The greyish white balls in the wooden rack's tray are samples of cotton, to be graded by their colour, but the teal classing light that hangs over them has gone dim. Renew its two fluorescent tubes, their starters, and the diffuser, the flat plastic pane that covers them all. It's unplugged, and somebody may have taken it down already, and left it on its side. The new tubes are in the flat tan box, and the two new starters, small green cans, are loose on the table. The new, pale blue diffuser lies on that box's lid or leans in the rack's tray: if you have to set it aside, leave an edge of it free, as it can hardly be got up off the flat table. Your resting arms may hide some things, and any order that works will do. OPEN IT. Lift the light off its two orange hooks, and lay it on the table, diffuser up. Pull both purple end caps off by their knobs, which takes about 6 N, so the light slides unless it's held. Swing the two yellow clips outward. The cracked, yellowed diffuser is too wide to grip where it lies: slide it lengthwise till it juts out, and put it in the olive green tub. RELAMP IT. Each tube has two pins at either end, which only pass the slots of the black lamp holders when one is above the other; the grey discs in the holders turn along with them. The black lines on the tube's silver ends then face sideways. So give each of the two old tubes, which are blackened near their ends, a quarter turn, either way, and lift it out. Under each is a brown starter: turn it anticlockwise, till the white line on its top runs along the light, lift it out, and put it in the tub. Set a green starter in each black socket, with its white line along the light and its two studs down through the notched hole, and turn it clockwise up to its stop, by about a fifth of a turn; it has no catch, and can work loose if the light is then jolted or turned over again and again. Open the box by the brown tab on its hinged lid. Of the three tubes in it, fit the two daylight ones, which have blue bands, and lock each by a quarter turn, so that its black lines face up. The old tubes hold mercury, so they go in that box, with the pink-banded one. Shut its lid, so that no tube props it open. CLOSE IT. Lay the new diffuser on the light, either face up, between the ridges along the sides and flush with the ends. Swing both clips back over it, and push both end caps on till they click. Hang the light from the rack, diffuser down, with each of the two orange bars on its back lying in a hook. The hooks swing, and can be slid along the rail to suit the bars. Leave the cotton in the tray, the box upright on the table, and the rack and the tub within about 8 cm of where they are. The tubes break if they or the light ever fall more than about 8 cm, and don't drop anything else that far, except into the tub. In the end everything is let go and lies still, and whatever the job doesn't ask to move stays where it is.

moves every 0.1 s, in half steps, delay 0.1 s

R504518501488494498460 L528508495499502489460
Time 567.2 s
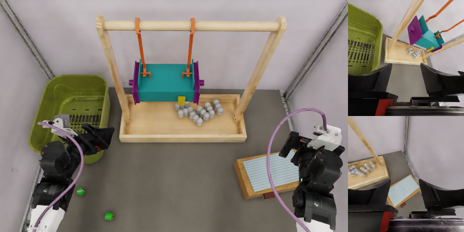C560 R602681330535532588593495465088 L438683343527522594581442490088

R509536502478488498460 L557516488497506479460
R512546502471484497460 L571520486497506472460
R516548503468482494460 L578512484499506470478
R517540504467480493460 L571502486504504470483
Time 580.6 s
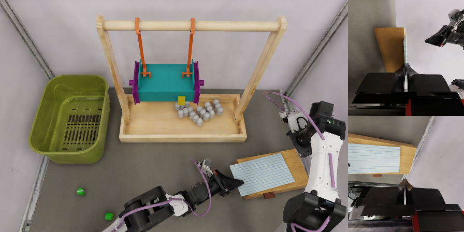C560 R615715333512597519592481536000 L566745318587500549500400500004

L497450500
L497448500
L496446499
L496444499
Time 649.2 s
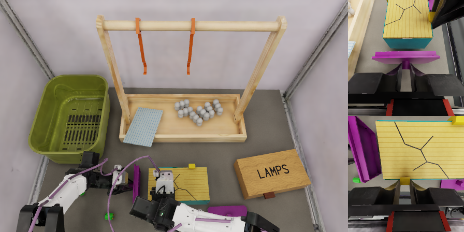C560 R489740294499582557600500502026 L459745312589545504504500400022

R494500501
R494500501
R494500501
R484496507504498501490 L474490491490498515490
R471494513507500504490 L452478483481496529490
R470490514526504506490 L432470491477492543490
R476486516541506510490 L418470505480488556490
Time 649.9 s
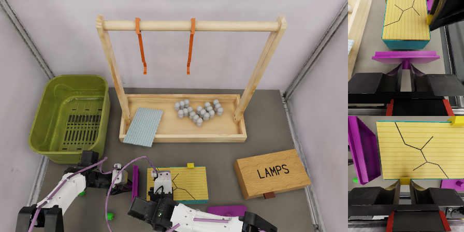C560 R487740295499581558600499503026 L457743312588548502505496400022

R487486510554508511490 L418486505479484563490
R499484507561508511490 L419500500478484567490
R503486505561510511490 L423508499475482570490
R506486505558510515490 L426510501477480572490
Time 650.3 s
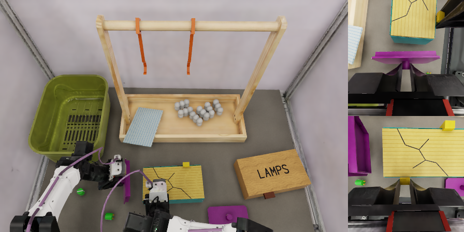C560 R484740294497563578600499505026 L448738315572569505514492401022

R509496495548506508490 L432510503477480572490
R513508487541502503490 L432514501477478572490
R513506490527502502490 L432516501477478572490
R514506493514502502490 L432520503477478572490
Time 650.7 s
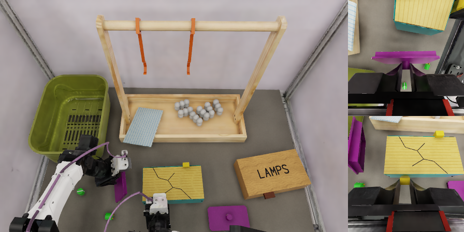C560 R484740292496544590600500505026 L443737316550586503523491403022

R514506496 L433522502478478573490
R514506496 L434520505480478574490
R514506496 L435518503480478574490
R514506496 L434516505480478574490
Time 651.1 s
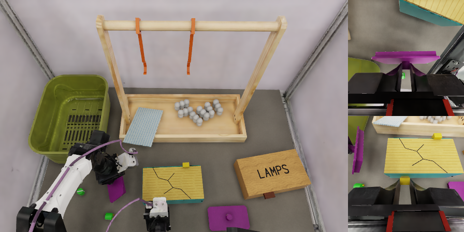C560 R484740292496543590600500505026 L439740317528596498531489406022

R514506496500502500521 L435516506483480574490
R514504499498502499521 L436516502483480574490
R514504499497502500520 L438516500483482574490
R509498502 L439514501483482574490
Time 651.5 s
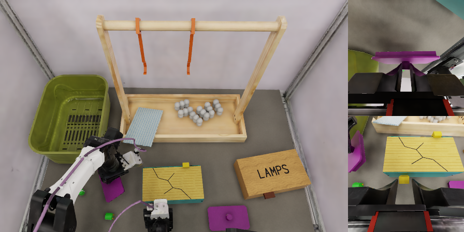C560 R484742291495542591600500505044 L435743318503600491541491409022

R506492505 L444516505485484571490
R503488505 L447516511488488568490
R503488505 L455528510490492556490
R502488507 L461534509490496546490
